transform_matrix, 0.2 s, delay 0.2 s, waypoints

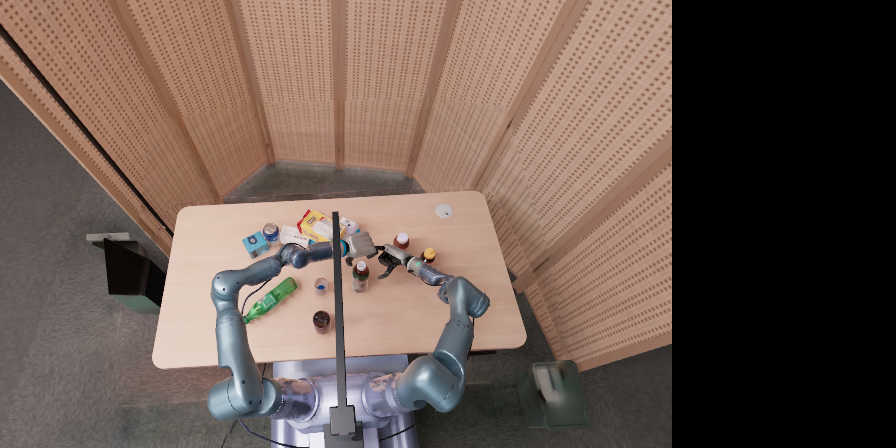R 462 -148 154, -35 88 -32, 93 37 -1, 86, tips -33 76 127, -47 151 132, -46 75 91, -54 66 71, -70 68 55. L 443 -88 254, -13 0 -99, 37 -93 -5, 56, tips -3 86 126, 12 135 141, 18 75 88, 38 79 89, 57 85 84. Camera -104 -6 1432, 51 -1 -86, -4 -100 -2
right matrix: -0.110 0.930 -0.351 0.462 0.301 0.368 0.880 -0.148 0.947 -0.009 -0.320 0.154; gripper: 0.086; thumb: -0.033 0.076 0.127; index: -0.047 0.151 0.132; middle: -0.046 0.075 0.091; ring: -0.054 0.066 0.071; little: -0.070 0.068 0.055
left matrix: 0.921 0.367 -0.126 0.443 0.371 -0.929 0.003 -0.088 -0.116 -0.049 -0.992 0.254; gripper: 0.056; thumb: -0.003 0.086 0.126; index: 0.012 0.135 0.141; middle: 0.018 0.075 0.088; ring: 0.038 0.079 0.089; little: 0.057 0.085 0.084

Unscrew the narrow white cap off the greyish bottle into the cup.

right matrix: -0.083 0.949 -0.304 0.465 0.258 0.315 0.913 -0.153 0.963 -0.003 -0.271 0.133; gripper: 0.092; index: -0.047 0.150 0.132
left matrix: 0.956 0.276 -0.097 0.443 0.275 -0.961 -0.020 -0.099 -0.099 -0.008 -0.995 0.239
